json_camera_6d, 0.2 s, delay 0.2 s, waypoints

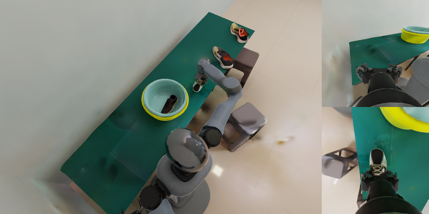R 363 -231 1605, 13 27 95, -81 -53 26, 78. L -195 612 1106, -38 -34 86, 88 -41 23, 103. Camera 1388, 0 -48 -88
{"right": {"position": [0.363, -0.231, 1.605], "rotation": [-0.574, 0.805, -0.150, -0.808, -0.528, 0.260], "gripper": 0.078}, "left": {"position": [-0.195, 0.612, 1.106], "rotation": [-0.276, -0.845, -0.459, 0.881, -0.413, 0.230], "gripper": 0.103}}

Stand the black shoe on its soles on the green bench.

{"right": {"position": [0.372, -0.211, 1.643], "rotation": [-0.574, 0.806, -0.143, -0.804, -0.521, 0.286], "gripper": 0.036}, "left": {"position": [-0.195, 0.612, 1.106], "rotation": [-0.277, -0.845, -0.457, 0.880, -0.414, 0.233], "gripper": 0.103}}
